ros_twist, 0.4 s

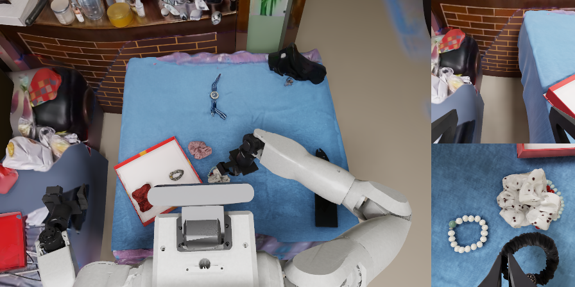R 430 -106 97, -14 28 -95, 90 43 -1, 6. L 382 482 160, 93 0 -37, 0 -100 0, 89. Camera -35 -30 1343, 43 0 -90, -5 -100 -2

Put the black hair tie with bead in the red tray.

right_twist: {linear: {x: 0.035, y: 0.143, z: 0.006}, angular: {x: -0.01, y: 0.01, z: 0.07}}
right_gripper: {position: 0.001}
left_twist: {linear: {x: 0.000, y: 0.000, z: 0.000}, angular: {x: 0.00, y: 0.00, z: 0.00}}
left_gripper: {position: 0.089}
